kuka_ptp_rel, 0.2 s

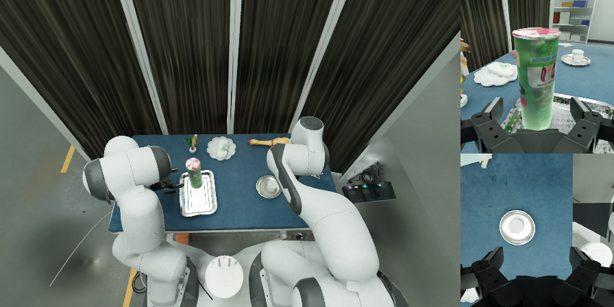R joints -1 -42 0 -152 -1 113 45, 338 -257 316, 4 -1 -100, -100 1 -4, 85. L joints -20 17 50 -152 -87 94 119, 406 239 130, 44 -85 -30, -89 -46 -1, 85. Camera -167 -4 1185, 57 -1 -82, 2 -100 2

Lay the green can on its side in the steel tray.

L: PTP_REL {A1 1.52, A2 2.27, A3 -1.33, A4 0.37, A5 -1.64, A6 -2.77, A7 0.82}
